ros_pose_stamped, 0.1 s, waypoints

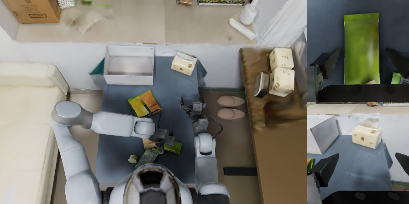R 538 -218 130, 95 14 -27, 14 -99 0, 98. L 279 -104 15, -13 -46 -88, -96 29 -1, 86. Camera 38 8 1307, 36 -2 -93, 1 -100 2
right_pose: {position: {x: 0.5383, y: -0.2181, z: 0.1303}, orientation: {x: -0.794, y: -0.057, z: -0.604, w: 0.044}}
right_gripper: {position: 0.0984}
left_pose: {position: {x: 0.2793, y: -0.1035, z: 0.0153}, orientation: {x: 0.575, y: -0.780, z: 0.152, w: 0.196}}
left_gripper: {position: 0.0855}

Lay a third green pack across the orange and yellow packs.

left_pose: {position: {x: 0.2814, y: -0.1035, z: 0.0116}, orientation: {x: 0.575, y: -0.779, z: 0.154, w: 0.196}}
left_gripper: {position: 0.0206}
